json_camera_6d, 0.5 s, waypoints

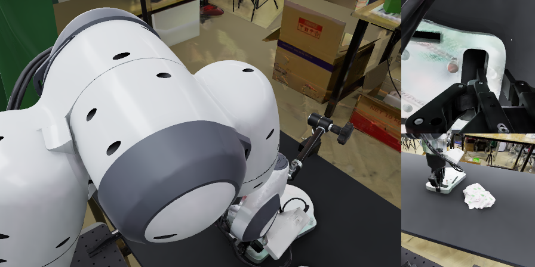R 120 300 831, -3 74 67, -70 46 -54, 22. Camera 817, 0 -73 -68
{"arm": {"position": [0.120, 0.300, 0.831], "rotation": [0.713, 0.490, -0.502, -0.700, 0.464, -0.543], "gripper": 0.022}}

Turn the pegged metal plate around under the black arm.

{"arm": {"position": [0.179, 0.298, 0.814], "rotation": [0.966, 0.178, -0.188, -0.259, 0.656, -0.709], "gripper": 0.000}}
